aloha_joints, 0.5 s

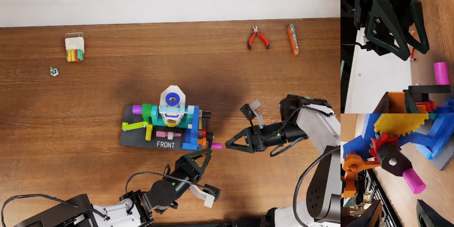R joints -11 97 56 -74 -58 -46, 235 -151 136, -5 87 -48, 31 -45 -84, 35. L joints -66 87 17 66 -17 85, 203 -75 165, 66 -74 -10, -13 2 -99, 13. Camera 33 35 906, 36 -2 -93, -4 -100 1
[-1.150, 1.527, 0.292, 1.148, -0.298, 1.476, 0.14, -0.194, 1.687, 0.979, -1.292, -1.004, -0.800, 0.37]

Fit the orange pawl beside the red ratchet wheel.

[-1.156, 1.539, 0.286, 1.166, -0.316, 1.472, 0.39, -0.193, 1.687, 0.979, -1.292, -1.004, -0.800, 0.38]
